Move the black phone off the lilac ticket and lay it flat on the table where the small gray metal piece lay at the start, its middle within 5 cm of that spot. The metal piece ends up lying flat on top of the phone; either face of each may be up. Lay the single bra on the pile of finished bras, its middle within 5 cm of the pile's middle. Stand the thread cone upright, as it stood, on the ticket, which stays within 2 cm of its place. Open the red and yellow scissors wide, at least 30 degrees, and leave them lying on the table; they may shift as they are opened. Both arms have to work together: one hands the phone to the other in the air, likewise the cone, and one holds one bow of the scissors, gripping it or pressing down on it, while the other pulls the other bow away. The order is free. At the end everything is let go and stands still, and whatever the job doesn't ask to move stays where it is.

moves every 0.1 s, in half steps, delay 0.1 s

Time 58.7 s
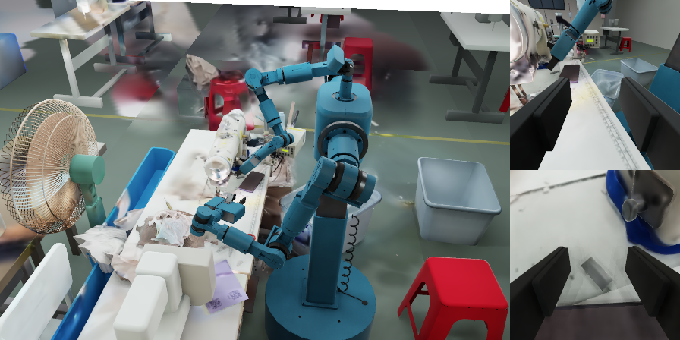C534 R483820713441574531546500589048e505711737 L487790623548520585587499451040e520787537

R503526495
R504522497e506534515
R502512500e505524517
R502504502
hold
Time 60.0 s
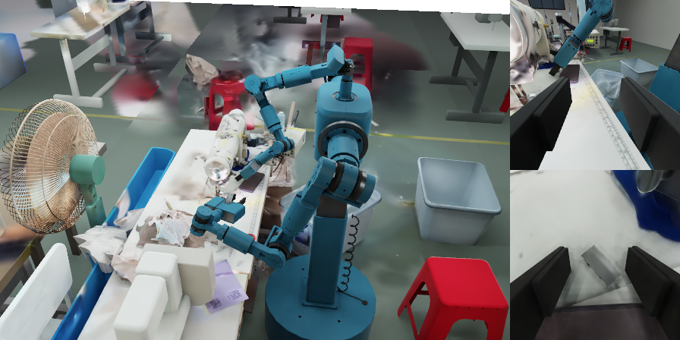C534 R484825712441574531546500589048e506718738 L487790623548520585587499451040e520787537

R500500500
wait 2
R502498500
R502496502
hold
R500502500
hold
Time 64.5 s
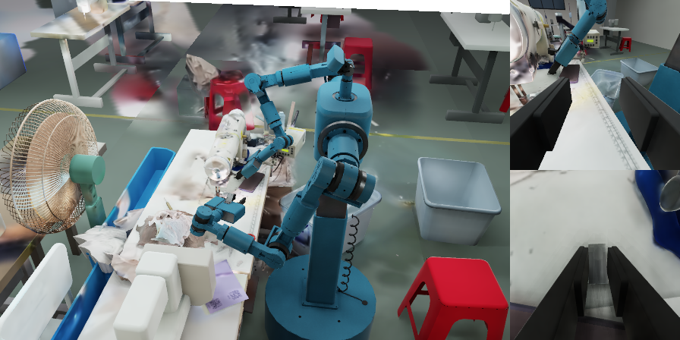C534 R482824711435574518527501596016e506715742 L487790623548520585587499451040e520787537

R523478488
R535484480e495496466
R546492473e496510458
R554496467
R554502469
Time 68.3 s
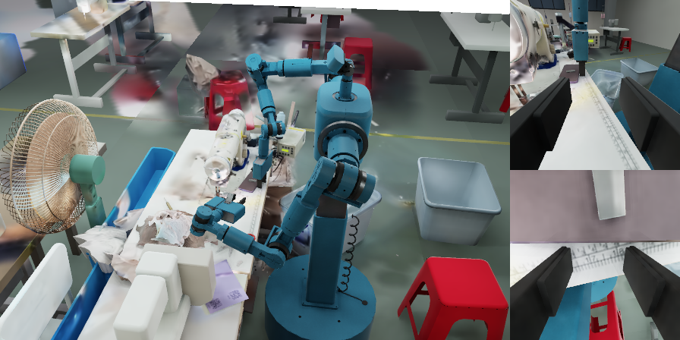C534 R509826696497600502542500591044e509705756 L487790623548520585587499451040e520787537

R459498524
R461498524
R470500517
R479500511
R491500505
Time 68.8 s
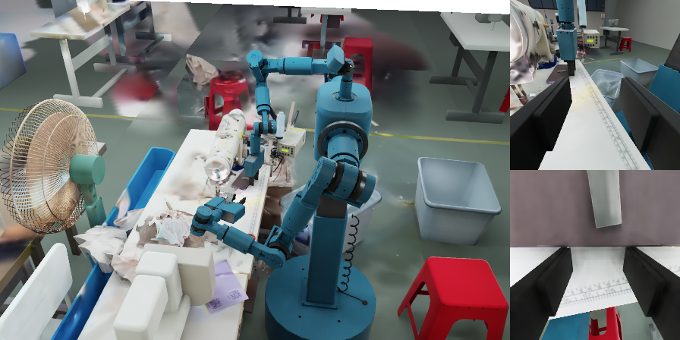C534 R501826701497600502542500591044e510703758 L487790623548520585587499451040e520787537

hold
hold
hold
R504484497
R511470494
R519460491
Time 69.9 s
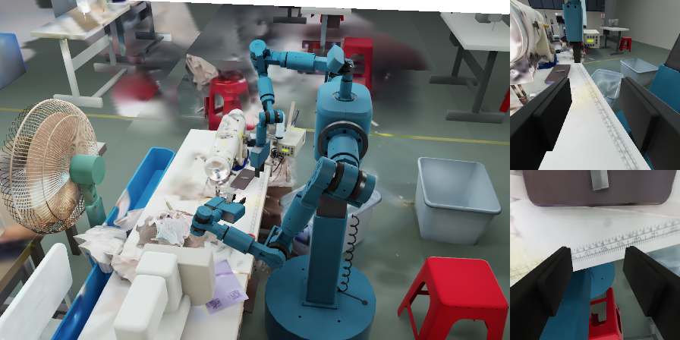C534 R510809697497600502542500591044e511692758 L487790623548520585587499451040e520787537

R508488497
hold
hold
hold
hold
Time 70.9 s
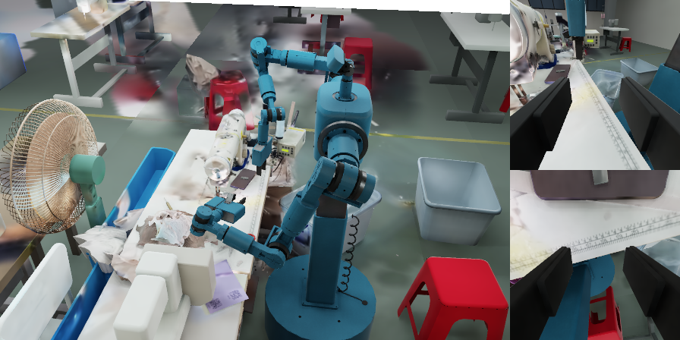C534 R511808697497600502542500591044e511690758 L487790623548520585587499451040e520787537

hold
hold
hold
hold
hold
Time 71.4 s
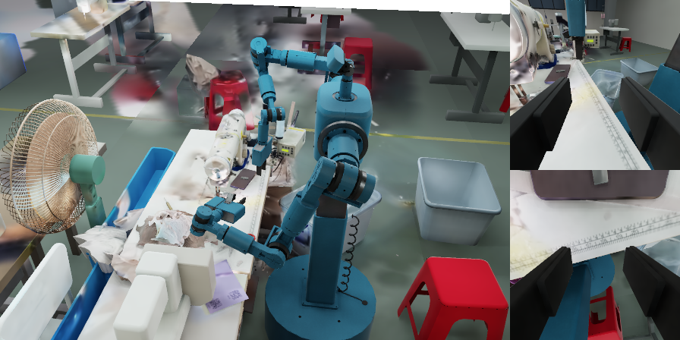C534 R511808697497600502542500591044e511690758 L487790623548520585587499451040e520787537

done
